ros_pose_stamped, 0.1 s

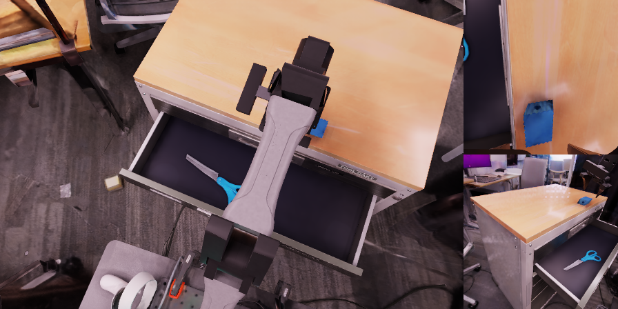R 515 -2 73, 32 2 -95, 94 7 33, 72. Camera 148 1 763, 31 16 -94, 45 -89 0
pose: {position: {x: 0.5153, y: -0.0017, z: 0.0726}, orientation: {x: 0.670, y: 0.724, z: 0.121, w: 0.113}}
gripper: {position: 0.0719}

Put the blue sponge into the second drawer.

pose: {position: {x: 0.5302, y: -0.0034, z: 0.0451}, orientation: {x: 0.663, y: 0.729, z: 0.129, w: 0.115}}
gripper: {position: 0.0724}
